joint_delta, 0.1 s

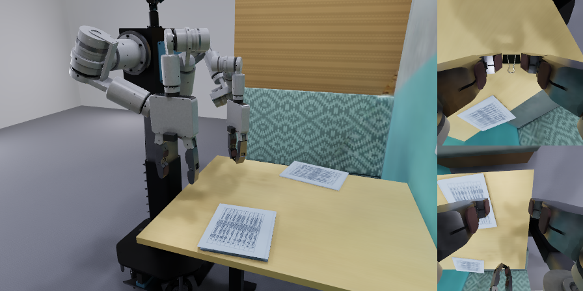R joints 152 -107 -63 -100 123 -142 -140, 355 -436 200, 0 2 -100, -100 3 0, 101. L joints -125 -111 156 -90 -28 121 53, 394 41 89, 0 0 -100, -71 70 0, 45. Torso joints 325. Base. Head 16 52. Camera 875 -1280 672, -38 86 -34, 92 40 0

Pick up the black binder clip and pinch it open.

L500500500500500500500499 B497509510 E499500
